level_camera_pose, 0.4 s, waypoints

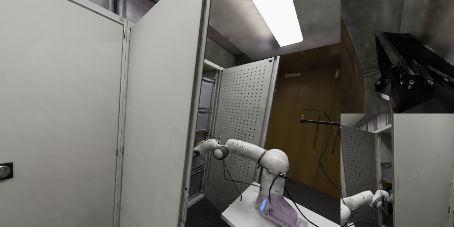R -27 574 1293, -65 53 54, 40 85 -34, 37. Camera 867, 1 9 100, 100 -9 0
R493644573435553554540585466037

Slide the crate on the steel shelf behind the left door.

R494644575435553555540585466037
